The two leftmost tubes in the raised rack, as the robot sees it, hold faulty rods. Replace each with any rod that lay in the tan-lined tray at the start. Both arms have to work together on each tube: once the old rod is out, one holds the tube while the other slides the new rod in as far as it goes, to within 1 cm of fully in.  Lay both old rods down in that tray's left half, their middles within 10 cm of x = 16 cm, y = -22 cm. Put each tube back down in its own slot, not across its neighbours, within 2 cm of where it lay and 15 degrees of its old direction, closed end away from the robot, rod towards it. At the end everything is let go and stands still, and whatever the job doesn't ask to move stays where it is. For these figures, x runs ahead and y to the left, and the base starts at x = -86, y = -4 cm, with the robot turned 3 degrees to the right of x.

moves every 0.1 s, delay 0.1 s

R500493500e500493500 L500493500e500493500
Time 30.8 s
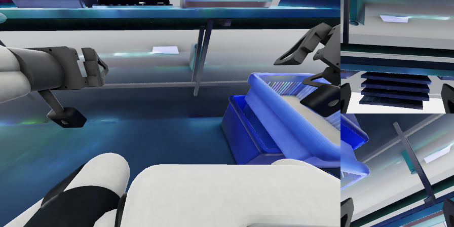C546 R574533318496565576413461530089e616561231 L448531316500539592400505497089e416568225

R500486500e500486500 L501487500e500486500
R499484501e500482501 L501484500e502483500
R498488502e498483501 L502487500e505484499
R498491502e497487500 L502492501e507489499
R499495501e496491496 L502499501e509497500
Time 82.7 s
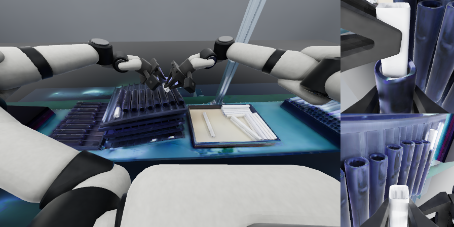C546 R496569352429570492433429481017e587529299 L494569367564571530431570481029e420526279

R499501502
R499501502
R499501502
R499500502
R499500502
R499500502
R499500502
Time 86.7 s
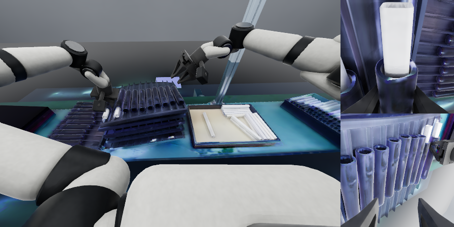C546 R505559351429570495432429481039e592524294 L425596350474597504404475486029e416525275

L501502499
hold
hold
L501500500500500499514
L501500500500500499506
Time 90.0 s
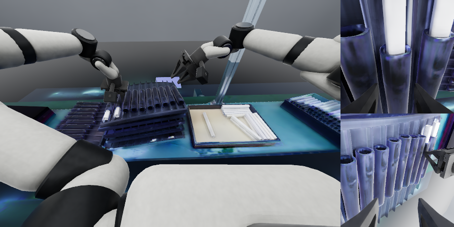C546 R505559351429570495432429481039e592524294 L437590355480598504403481486034e422518280

L495512503500497500500
L495512502
L497509500
L496504500
L495502500
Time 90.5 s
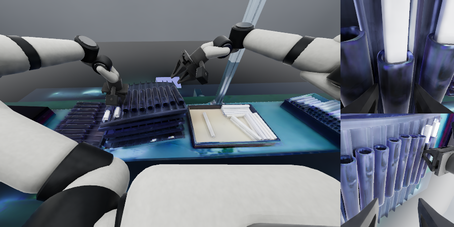C546 R505559351429570495432429481039e592524294 L436594355480598503403481483034e421520280

L496503500
L497504500
L498507499
L498509499
L498507499
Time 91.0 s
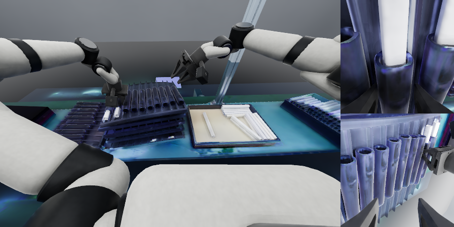C546 R505559351429570495432429481039e592524294 L435596355480598504403481483034e421521280

L499502500
hold
hold
L500501500500500500483
L500501500500500500483
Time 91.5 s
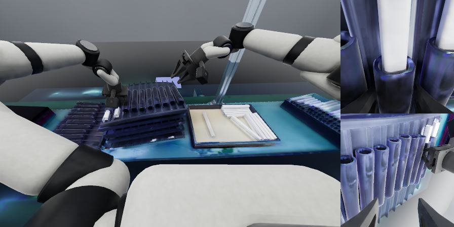C546 R505559351429570495432429481039e592524294 L435597355480598503403481483032e421522280

L499500500500500500488
L499500500500500500489
L499500499500500500489
L499497499
L499493499
L502479501
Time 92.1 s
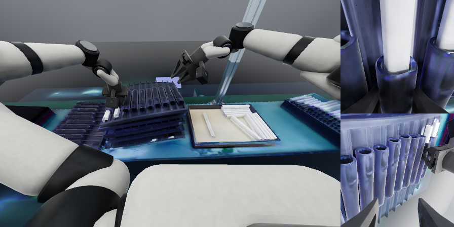C546 R505559351429570495432429481039e592524294 L435597355481598504403481483028e421521280

L506469503
L513458507502500499490
L518456508502500497490
L530465508504499489490
L540475509506499483490
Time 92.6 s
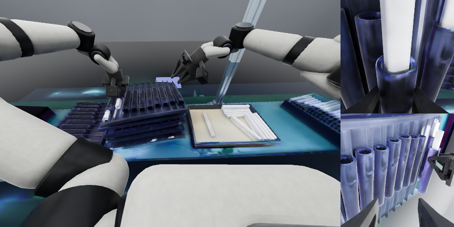C546 R505559351429570495432429481039e592524294 L442584357487599505402488481028e423515280

L550482509507498477490
L555486508507498475490
L555488508507498474490
L555490507507498474490
L554489507507497474490
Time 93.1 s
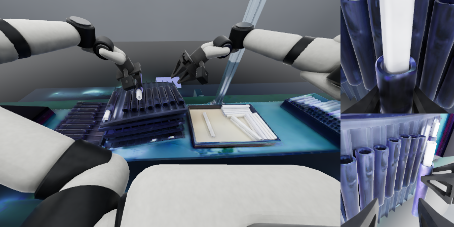C546 R505559351429570495432429481039e592524294 L467575363526595518407530479028e421518278

L554489507506498474490e494521499
L547491506505498477490e497517501
L540494504504498480490
L528495502503499487490
L519495501502500492490
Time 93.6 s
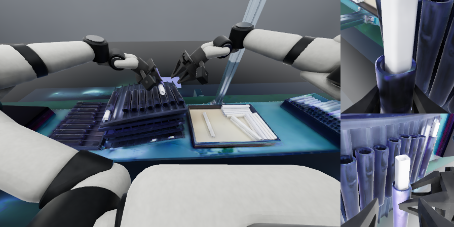C546 R505559351429570495432429481039e592524294 L491570366560575529427566481028e419526278

L510496500501500496490
L506498498e502492501
L504498498e502491501
L502497500
L502494500
